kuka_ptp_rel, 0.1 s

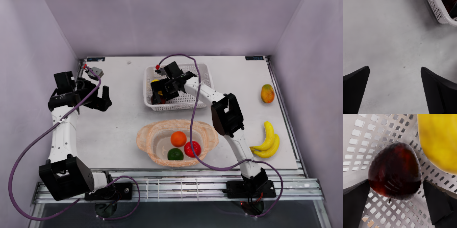R joints 35 141 123 -36 -22 13, 436 86 58, 22 61 -76, 55 -72 -42, 84. L joints 15 75 70 -43 29 28, 340 327 216, 69 -32 -65, -41 -91 2, 84. Camera -172 19 959, 50 1 -86, -1 -100 -2

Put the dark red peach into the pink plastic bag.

R: PTP_REL {A1 0.14, A2 0.22, A3 -0.44, A4 0.93, A5 0.04, A6 0.28}
R: GRIP(84.0)
L: GRIP(84.0)
